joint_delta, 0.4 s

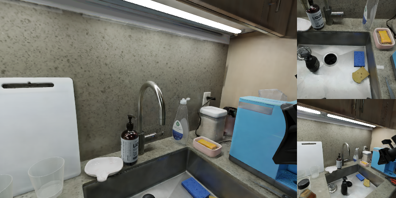R joints 0 75 75 -38 0 0, 364 -3 228, 79 -1 -61, -1 -100 1, 68. Camera 305 397 401, 82 -53 -22, -54 -84 4

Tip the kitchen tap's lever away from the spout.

R517608478692515513492
